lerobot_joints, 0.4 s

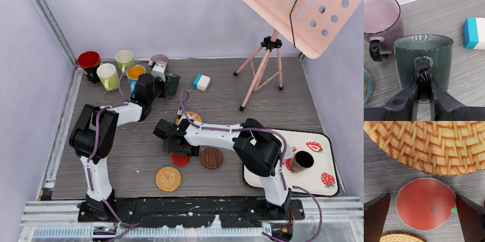R joints 60 116 82 -44 22 66, 232 32 18, 41 -3 -91, -14 -99 -3, 86. L joints -22 112 63 31 0 0, 507 100 106, 88 -36 -31, -38 -93 1, 14. Camera -172 10 951, 50 2 -86, -1 -100 -2
{"right_j1.pos": 59.6, "right_j2.pos": 116.3, "right_j3.pos": 81.6, "right_j4.pos": -44.2, "right_j5.pos": 22.1, "right_j6.pos": 66.2, "right_grip.pos": 99, "left_j1.pos": -22.0, "left_j2.pos": 112.1, "left_j3.pos": 63.3, "left_j4.pos": 30.7, "left_j5.pos": 0.2, "left_j6.pos": 0.1, "left_grip.pos": 16}

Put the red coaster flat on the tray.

{"right_j1.pos": 59.7, "right_j2.pos": 116.8, "right_j3.pos": 81.3, "right_j4.pos": -45.3, "right_j5.pos": 21.3, "right_j6.pos": 66.5, "right_grip.pos": 100, "left_j1.pos": -21.6, "left_j2.pos": 107.3, "left_j3.pos": 57.1, "left_j4.pos": 32.8, "left_j5.pos": 0.0, "left_j6.pos": 0.1, "left_grip.pos": 0}
